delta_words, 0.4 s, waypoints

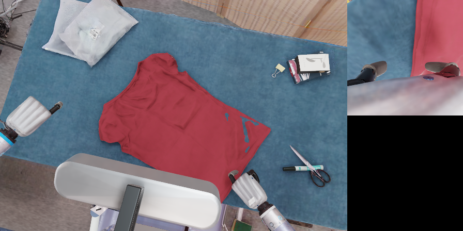R 259 1056 2, 15 94 32, -81 -7 58, 65, tips -10 89 134, -19 146 143, -22 84 85, -39 81 76, -54 84 60. L -414 910 203, 7 98 18, 74 -17 65, 97, tips 9 77 142, 17 165 140, 25 83 89, 39 87 72, 55 87 60. Camera 1093, 0 98 22, 100 0 0

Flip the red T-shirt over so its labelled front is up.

R left 1 down 9 near 2 tipaway 0 open 7t500501499 L right 0 tipaway 0 open 7t500501500i500499500
